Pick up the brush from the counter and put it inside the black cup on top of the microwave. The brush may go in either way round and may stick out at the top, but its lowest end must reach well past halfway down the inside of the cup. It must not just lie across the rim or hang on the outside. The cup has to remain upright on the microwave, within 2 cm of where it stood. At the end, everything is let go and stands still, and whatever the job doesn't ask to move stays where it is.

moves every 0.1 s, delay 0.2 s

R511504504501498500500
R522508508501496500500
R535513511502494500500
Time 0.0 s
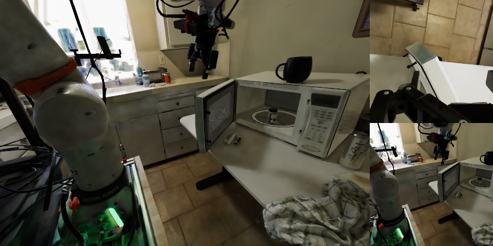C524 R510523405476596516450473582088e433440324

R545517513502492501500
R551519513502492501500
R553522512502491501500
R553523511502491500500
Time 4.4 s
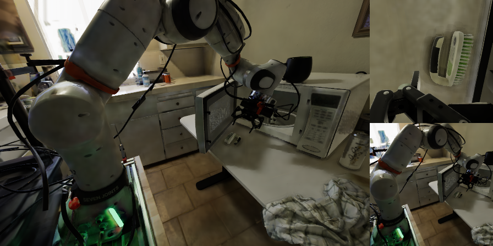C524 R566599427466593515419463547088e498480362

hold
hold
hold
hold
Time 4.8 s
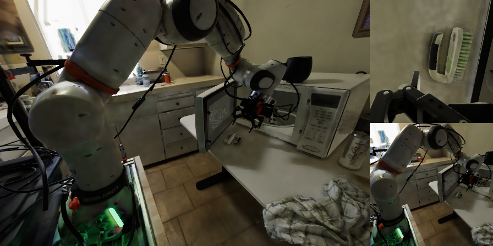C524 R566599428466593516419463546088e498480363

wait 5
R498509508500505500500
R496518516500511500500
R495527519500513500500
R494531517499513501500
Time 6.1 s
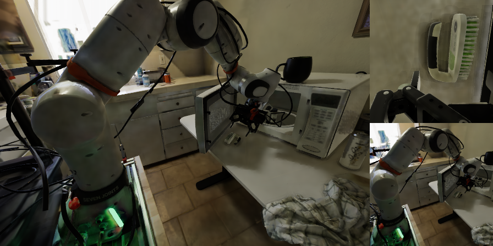C524 R564609434469593520425463555088e499485366

R500510507499503500500
R500507506
R500507506
R500507506
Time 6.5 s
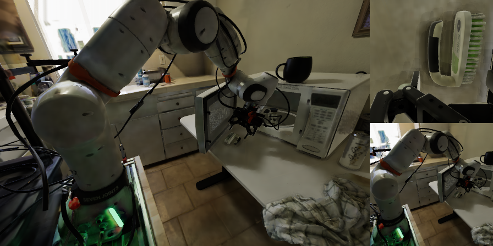C524 R564612435469593520426463556088e499487367

R500509506
R500507505
R499506505
R499505505
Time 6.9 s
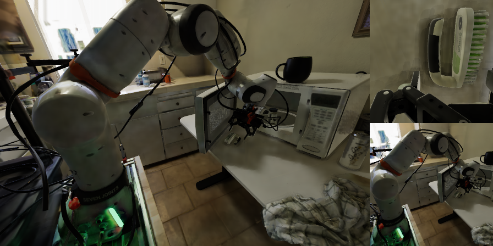C524 R564614436469593520426463556088e499488368

R500503504
R500502504
R500501503
R500501503
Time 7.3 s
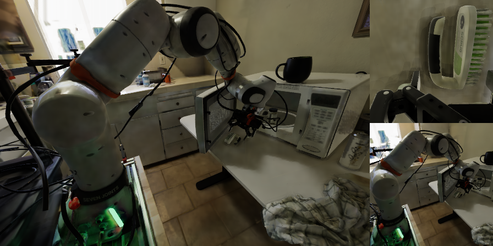C524 R564615436469593520426463556088e500489368

R500501503
R499501502
R499501502
hold
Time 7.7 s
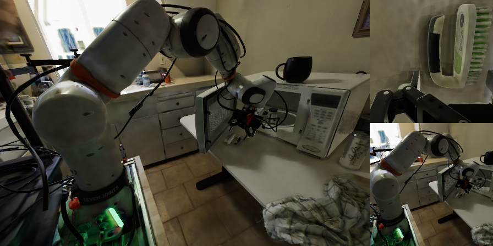C524 R564615437469593520427463557088e500489368

hold
hold
hold
hold
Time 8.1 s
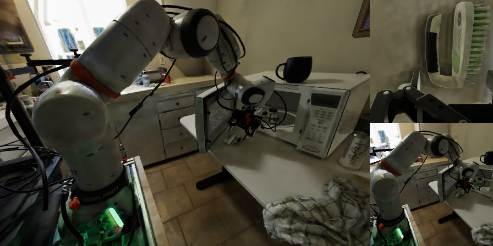C524 R564615437469593521427463558088e500489368

hold
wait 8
R500501499500500500492
R499501500500500500492
R499501500500500500489
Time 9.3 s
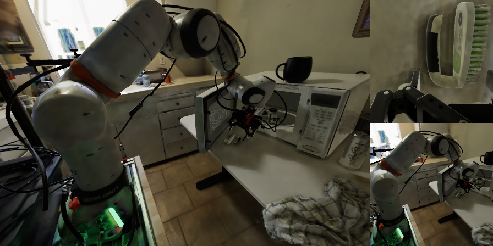C524 R564615437469593520427463558086e500489368

hold
R500501500500500500495
hold
hold
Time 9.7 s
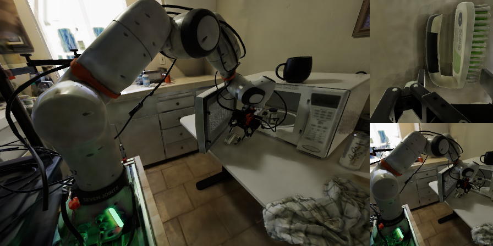C524 R564615437469593520427463558075e500490368

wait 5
R500501499500500500460
R500501499500500500460
R499501499500500500460
R497501500500500501460
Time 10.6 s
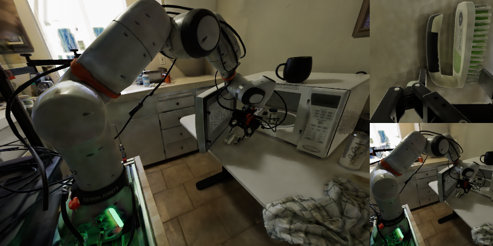C524 R564615437470593520427463558063e500490368

R497501500500500501460
R497501500500500501460
R497501500500500501460
R497501500
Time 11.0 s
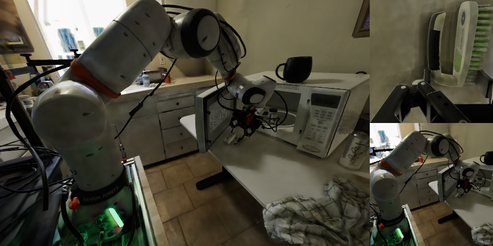C524 R564615437470593520427463558062e500489368

R497501500
R497501500
R497501500
R498490495
R500478490
R502456483503499497490
R505434476505499493490
R506414473508498490490
R501426477507498491490
R498424478508498490490
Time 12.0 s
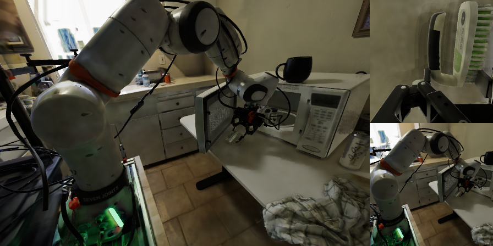C524 R568606434473594523425465557062e498483365

R497425481509498489490
R498420483511498487490
R500412484512499486490
R497431487509499490490
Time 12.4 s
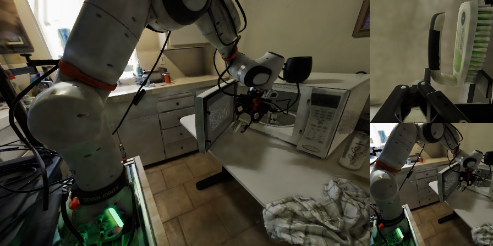C524 R570587430482594528421469553062e491469358

R497430487509499490490
R500428489510499489490
R504421491511499487490
R506413492512498486490
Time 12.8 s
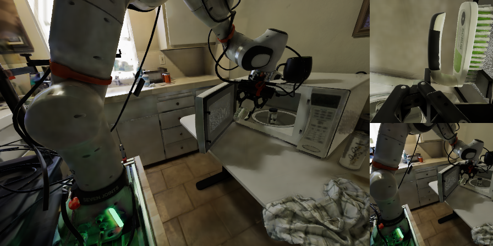C524 R572568428491593535417473549062e483458351

R506409492512498485490
R507408494512498485490
R508410494512498485490
R510412496512498485490
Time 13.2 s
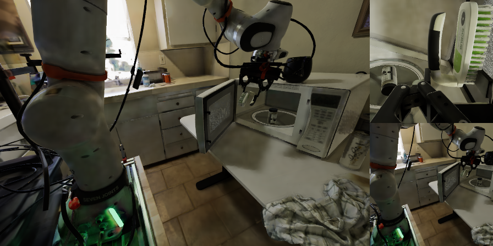C524 R576545427502590544413479546062e474451346

R511414496512498485490
R515414497512498485490
R519413499512498485490
R526413499513498485490
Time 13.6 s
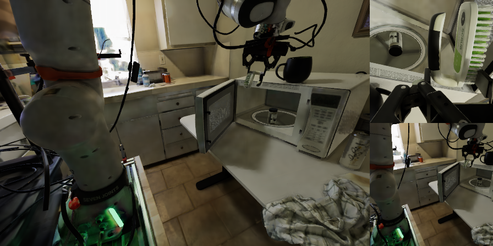C524 R580523426513584552411487543062e467446341

R531414498513498485490
R535426496512498486490
R536438494510498487490
R529456494507498491490
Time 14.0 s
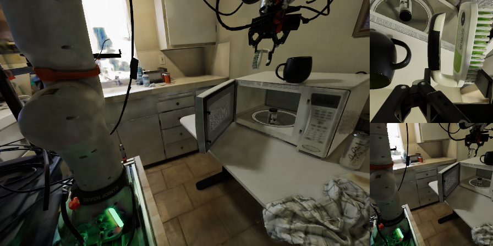C524 R588501426523576561409495541062e464445339

R523470496505498494490
R518480498504498496490
R516484499504498497490
R513484499504498497490
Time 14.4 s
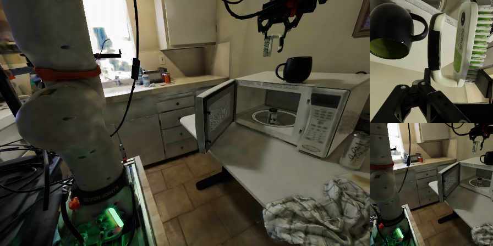C524 R594493424528572563409499541062e465445339

R512484498504498498490
R511484498504498498490
R508484498503498498490
R506485499503498498490
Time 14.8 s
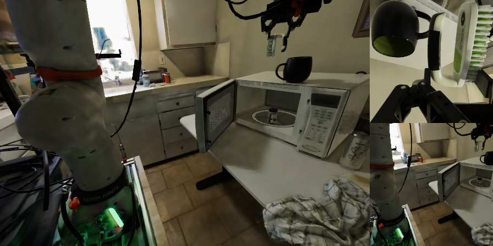C524 R597493424529571564409500541062e467446339

R504485499503498499490
R503485499503497499490
R502485499503497499490
R502485499503497499490
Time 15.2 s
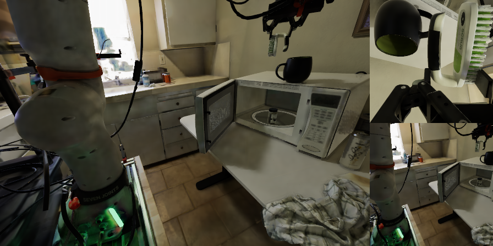C524 R598493424529571564409500541062e468446339

R502487499502498499490
R501491499
R500496500
hold
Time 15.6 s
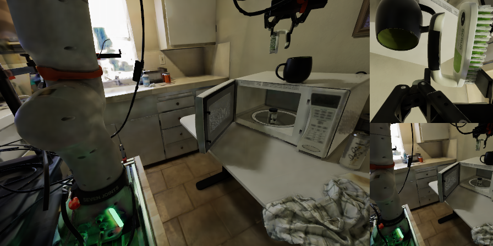C524 R599489423528569566408500539062e468447339

R499502501
R500502501
hold
hold
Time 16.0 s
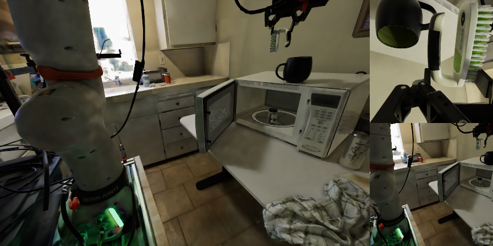C524 R599489423528569566408500539062e468447339

hold
hold
R505498502504500498490
R512497504508500496490
R523497506515500492490
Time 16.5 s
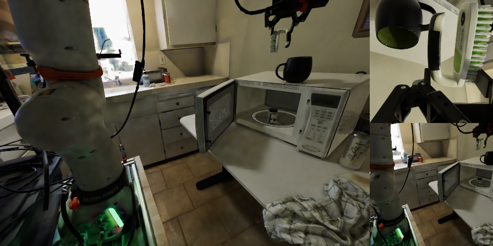C524 R599489424528569567408500538062e469447339

R534497506519501489490
R540500505521502488490
R542501506522502488490
R542500507522502487490
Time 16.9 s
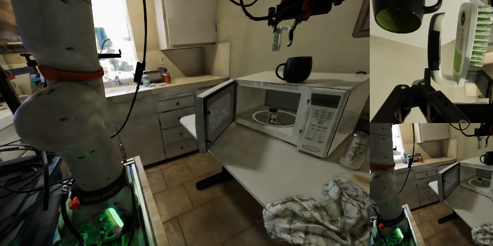C524 R605487426531553579407500537062e472448340

R543498508523502487490
R544499508523503487490
R545500508523503487490
R539501508519502489490
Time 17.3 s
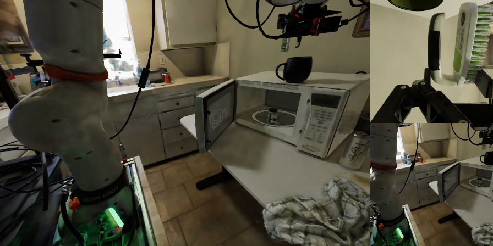C524 R616486429536527589407502537062e479453340

R533502507516500491490
R526503506510500495490
R521504504506500497490
R513504503503500499490
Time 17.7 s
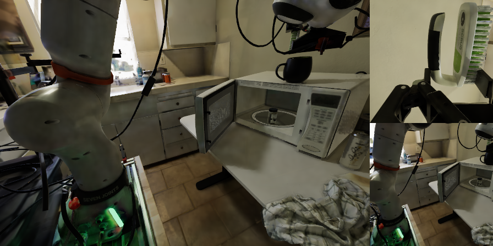C524 R626487431539507592408504539062e488459341

R507503503
R503504502
R501505501
R500508500
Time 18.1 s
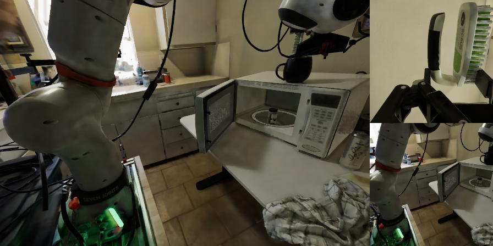C524 R629487431540505592408504539062e491462341

R500509500
R500512499
R499513499
R499516499
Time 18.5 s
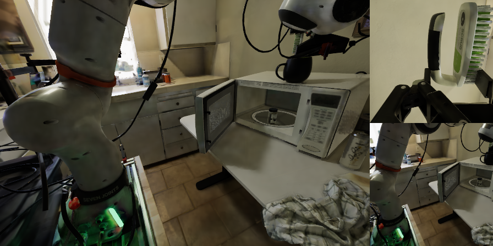C524 R629488432540504592408504540062e492462341

R498519499
R498524499
R497528499
R495534499
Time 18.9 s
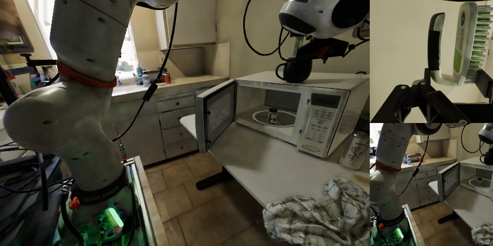C524 R630492432540504592408505540062e493464341

R494537499
R493532499
R493530498
R493526498
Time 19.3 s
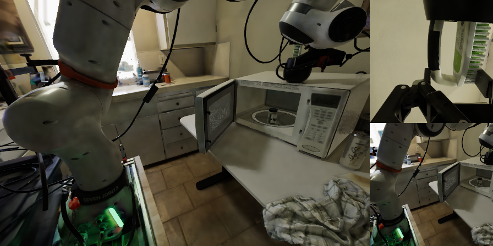C524 R630499432540503592408505540062e495466341

R492524499
R492521499
R492520499
R492518499
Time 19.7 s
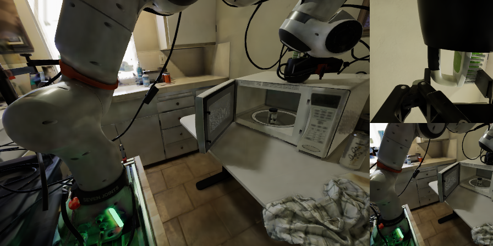C524 R630504432540504592408505540062e496467341

R492518499
R492516499
R492515499
R492513499
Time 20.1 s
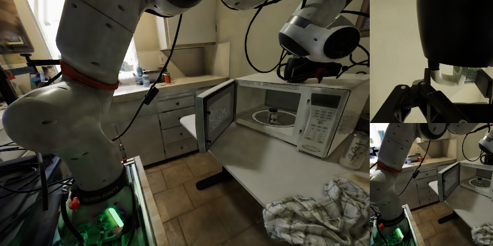C524 R631507432540504592408505540062e497468342

R492511499
R491510498
R491509498
R491508498
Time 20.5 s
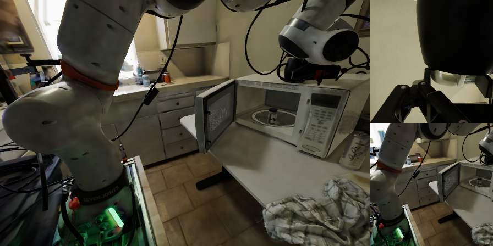C524 R631509432540504592408505540062e497468342

R492508498
R492508498
R492507499
R493504499
R495501499
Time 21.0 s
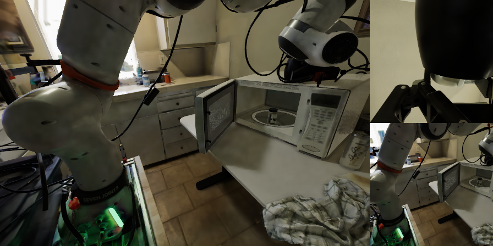C524 R630511432540504592408504539062e497468341

R496498499
R497497499
R498497499
R499498499
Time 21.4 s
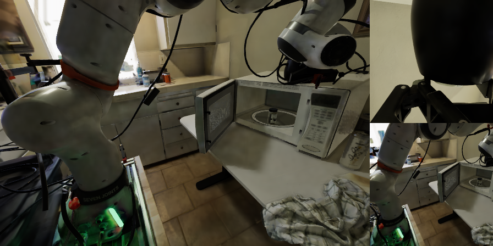C524 R629511432539504592408504539062e497468341

hold
hold
hold
R501501501500500500518
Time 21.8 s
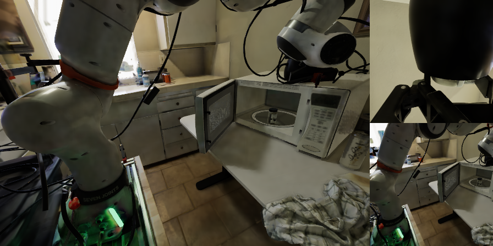C524 R628510432539504592408504539062e496467341

R501501501500500500518
R501501500500500500518
R501501501500500500512
hold
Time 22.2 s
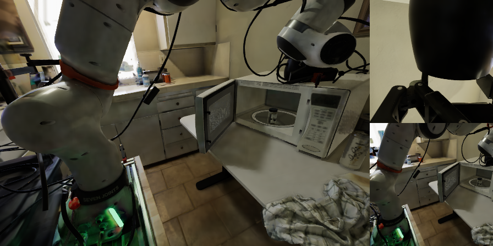C524 R628510432539504592408504539076e496467341

hold
hold
hold
hold
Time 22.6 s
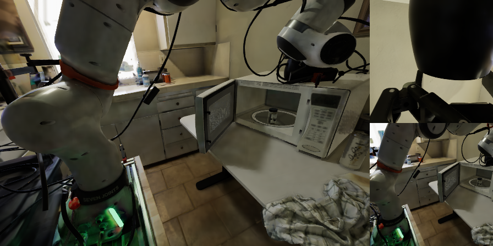C524 R628510432539504592408504539080e496467341

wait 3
R500495498500500500508
R499489495500500500508
R494477485500500500507
R490465475
R485459465
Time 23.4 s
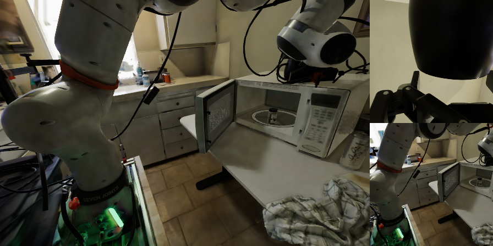C524 R628509431539504592408504539088e495466340

R480460458
R478469462
R478479468498499503500
R480489478497498503500
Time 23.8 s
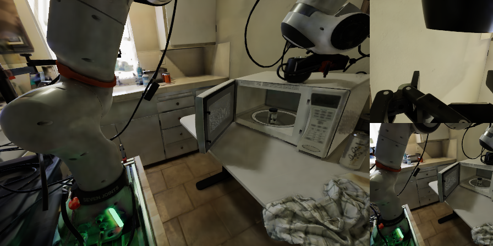C524 R627497422541501591409505541088e491461337

R482496486497498503500
R486500492497498503500
R489502495498498503500
R491502496498498502500
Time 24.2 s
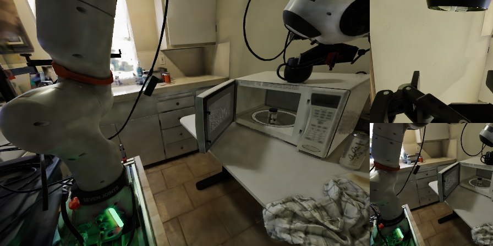C524 R624493417541502591409505541088e486457335

R492502496498498502500
R493501495498498502500
R493500495498498502500
R494500496498498502500
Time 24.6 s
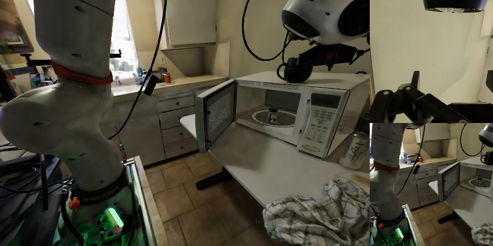C524 R623494417541502591409505541088e486456335

R496500497
R497500499
hold
hold
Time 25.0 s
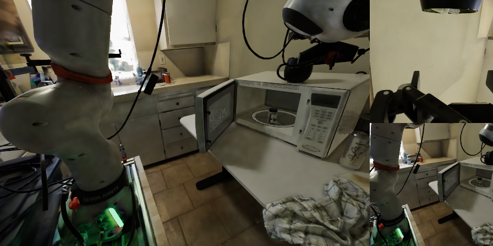C524 R622493416539504592408504539088e485455335

hold
hold
hold
hold
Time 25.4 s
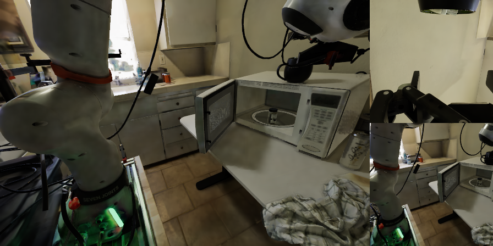C524 R621494416539505592408504539088e484455335

hold
hold
hold
hold
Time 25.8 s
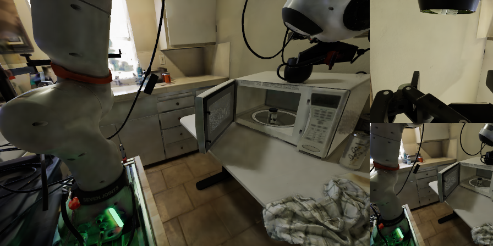C524 R621494416539505592408504539088e484455335

hold
hold
hold
hold
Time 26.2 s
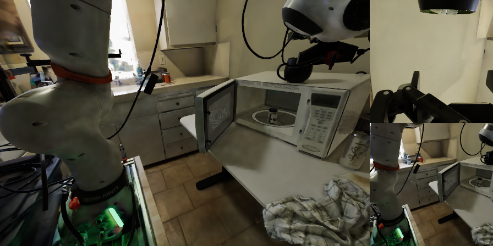C524 R621494416539505592408504539088e484455335

hold
hold
hold
hold
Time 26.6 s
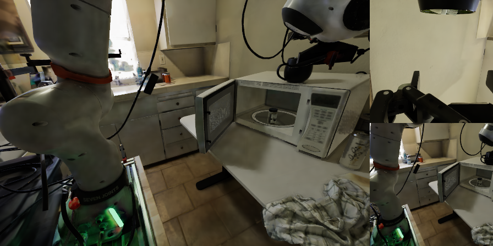C524 R621494416539505592408504539088e484455335

done
